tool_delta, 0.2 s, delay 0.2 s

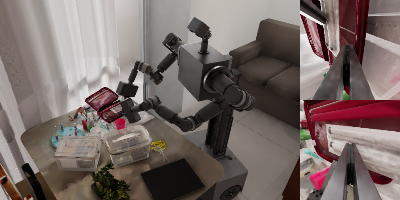R -200 1050 1477, -37 85 -38, 60 53 60, 0. L -194 1068 1402, -57 60 56, 43 80 -42, 0. Camera 1120, 0 56 83, 100 0 0

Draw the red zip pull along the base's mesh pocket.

R519445499500500500500 L500502501497500498500
